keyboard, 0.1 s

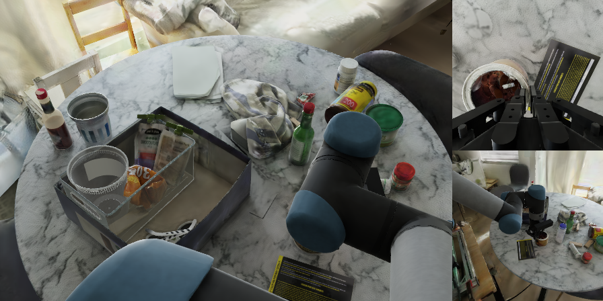R 176 719 402, 0 100 0, 0 0 -100, 5. Camera 806, 0 76 65, 100 0 0

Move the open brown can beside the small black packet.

> f5 x5
